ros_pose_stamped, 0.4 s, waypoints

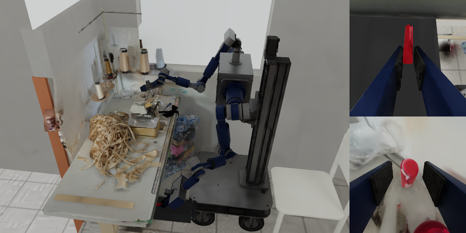R 631 -425 50, 53 -58 -62, -74 -67 0, 43. L 322 558 -63, 60 0 -80, 0 -100 0, 14. Camera 113 1616 1232, 12 -82 -56, -99 -14 0
right_pose: {position: {x: 0.6311, y: -0.4248, z: 0.0502}, orientation: {x: 0.824, y: -0.363, z: 0.398, w: 0.177}}
right_gripper: {position: 0.0428}
left_pose: {position: {x: 0.3225, y: 0.5579, z: -0.0628}, orientation: {x: -0.948, y: -0.001, z: -0.318, w: 0.002}}
left_gripper: {position: 0.0143}

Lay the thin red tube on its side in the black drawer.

right_pose: {position: {x: 0.6355, y: -0.4303, z: 0.0443}, orientation: {x: 0.824, y: -0.363, z: 0.398, w: 0.176}}
right_gripper: {position: 0.0350}
left_pose: {position: {x: 0.3458, y: 0.5578, z: -0.0704}, orientation: {x: -0.948, y: -0.003, z: -0.319, w: 0.002}}
left_gripper: {position: 0.0000}
